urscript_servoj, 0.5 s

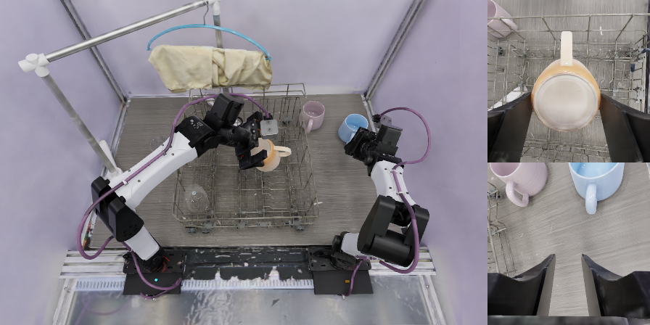R joints -22 77 47 -10 -16 8, 359 -389 141, 79 -1 -61, -23 -93 -29, 37. L joints -45 95 95 -42 28 34, 273 -50 275, 14 -80 -59, -99 -6 -15, 85. Camera -161 -8 953, 50 1 -87, -1 -100 -2
servoj([-0.3839, 1.3409, 0.8258, -0.1718, -0.2846, 0.1443]) # right
rq_move(148) # right
servoj([-0.7882, 1.6554, 1.6601, -0.7303, 0.4941, 0.5854]) # left
rq_move(11) # left

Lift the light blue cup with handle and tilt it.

servoj([-0.4243, 1.4120, 0.6534, 0.1739, -0.1464, 0.0046]) # right
rq_move(147) # right
servoj([-0.8477, 1.6626, 1.6393, -0.9143, 0.4532, 0.5566]) # left
rq_move(129) # left
